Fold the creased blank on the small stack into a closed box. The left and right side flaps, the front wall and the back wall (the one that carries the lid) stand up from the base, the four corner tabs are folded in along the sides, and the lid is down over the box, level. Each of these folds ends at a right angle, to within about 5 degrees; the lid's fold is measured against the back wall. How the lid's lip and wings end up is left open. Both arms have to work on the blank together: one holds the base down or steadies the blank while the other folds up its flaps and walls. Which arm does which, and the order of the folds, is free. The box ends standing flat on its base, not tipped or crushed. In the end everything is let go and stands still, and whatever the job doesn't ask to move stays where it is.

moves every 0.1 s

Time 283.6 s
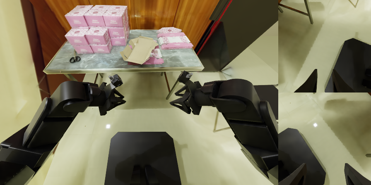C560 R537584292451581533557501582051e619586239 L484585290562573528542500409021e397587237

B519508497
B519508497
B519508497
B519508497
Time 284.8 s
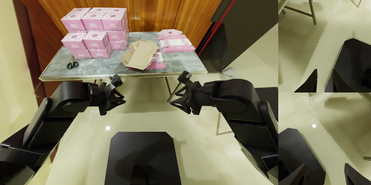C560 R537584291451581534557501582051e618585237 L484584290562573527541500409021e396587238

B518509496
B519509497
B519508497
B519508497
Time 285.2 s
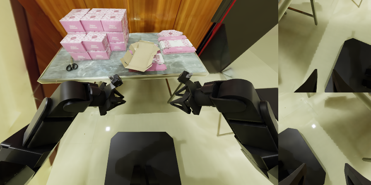C560 R534585294451581533557501582051e616586241 L481585293562573528541500409021e394588241

B519508496
B519508496
B519509496
B519509496
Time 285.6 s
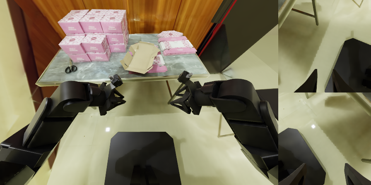C560 R538579288451581533557501582051e619580235 L485579287562573528541500409021e397582235

B519509496
B518508497
B518508497
B518508497
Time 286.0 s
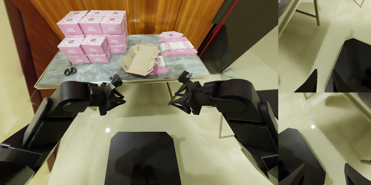C559 R536582292451581533557501582051e617584239 L483583290562573528541500409021e396586238

B518508496
B519509496
B519509496
B519509496
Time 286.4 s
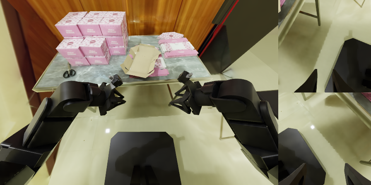C560 R537582291451581533557501582051e619583238 L484582290562573528541500409021e397585238

B519509497
B519508497
B519508497
B519508496
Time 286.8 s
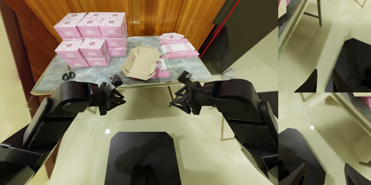C560 R537584292451581533557501582051e619585239 L484584290562573528541500409021e397587238

B519508496
B519509496
B518509496
B518509496
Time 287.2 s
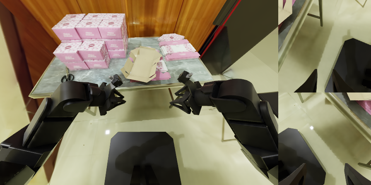C559 R535582290451581533557501582051e617584237 L482582289562573528541500409021e395585236

B518508497
B519508497
B519508496
B519508496
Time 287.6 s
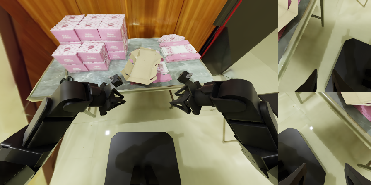C560 R533580292451581534558501582051e614582239 L480580291562573527541500409021e392583240

B519509496
B519509497
B519509497
B519509497
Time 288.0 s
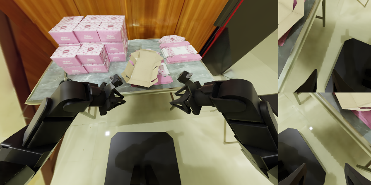C560 R536579291451581534557501582051e618581238 L483580290562573527541500409021e396583239

B519508497
B518508496
B518508496
B518508496
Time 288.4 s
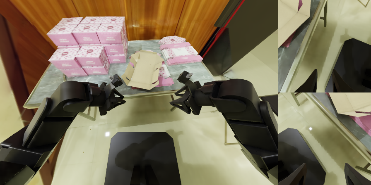C560 R538583288452581534559501581051e618584233 L485583288563573527539500408021e396586237

B518509496
B519509497
B519509497
B519509496
